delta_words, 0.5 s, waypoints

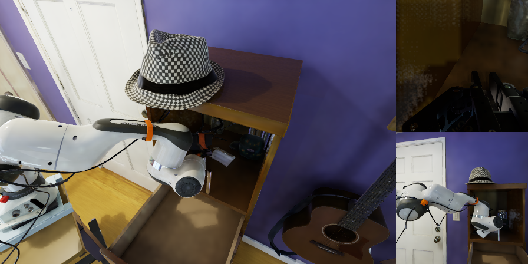R 3 568 600, 8 40 91, 100 2 -9, 18. Camera 202, 1 64 77, 100 -1 0

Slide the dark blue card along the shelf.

R left 21 down 3 near 34 tipnear 2 ccw 3 open 1
